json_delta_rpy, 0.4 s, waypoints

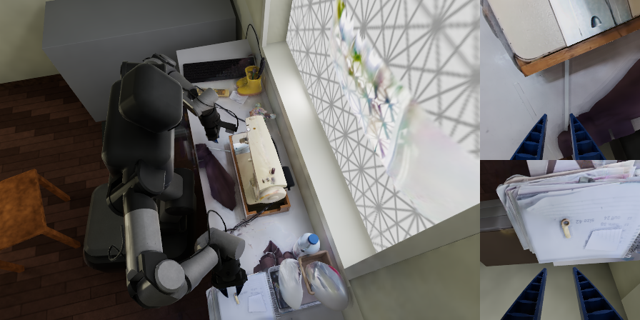R 247 -491 161, 4 -47 -88, 100 9 0, 31. L 211 222 81, 18 -5 -98, -23 -97 0, 26. Camera 274 -573 1381, 3 46 -89, 100 -7 0

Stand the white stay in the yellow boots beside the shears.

{"right": {"position": {"x": -0.1, "y": -0.2, "z": 0.2}, "rotation": {"roll": -0.1, "pitch": 0.0, "yaw": -0.1}}, "left": {"position": {"x": -4.0, "y": -7.2, "z": -2.9}, "rotation": {"roll": 0.6, "pitch": 0.4, "yaw": -1.2}, "grip": 0.25}}
